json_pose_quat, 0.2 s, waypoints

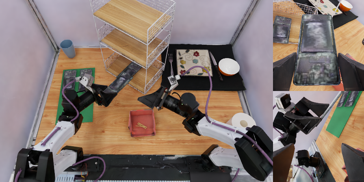R 235 -6 229, 51 86 0, 44 -26 -86, 86. L 297 153 200, 70 -71 -5, -66 -67 33, 75. Camera -162 5 971, 51 2 -86, 1 -100 -2
{"right": {"position": [0.235, -0.006, 0.229], "rotation": [0.610, -0.706, 0.001, -0.360], "gripper": 0.086}, "left": {"position": [0.297, 0.153, 0.200], "rotation": [0.368, 0.705, -0.166, 0.583], "gripper": 0.075}}

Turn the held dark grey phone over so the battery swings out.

{"right": {"position": [0.240, 0.012, 0.272], "rotation": [0.730, -0.608, 0.133, -0.283], "gripper": 0.087}, "left": {"position": [0.263, 0.127, 0.250], "rotation": [0.492, 0.732, 0.035, 0.470], "gripper": 0.034}}
